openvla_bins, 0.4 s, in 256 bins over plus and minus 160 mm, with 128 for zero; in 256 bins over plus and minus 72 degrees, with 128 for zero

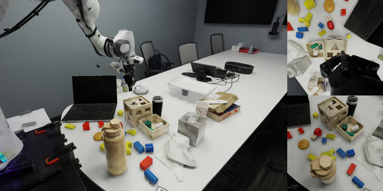R -82 -39 1001, 4 89 46, -52 -37 77, 0. Camera 630, -1 -90 -44

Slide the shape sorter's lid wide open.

152 144 147 128 128 128 0
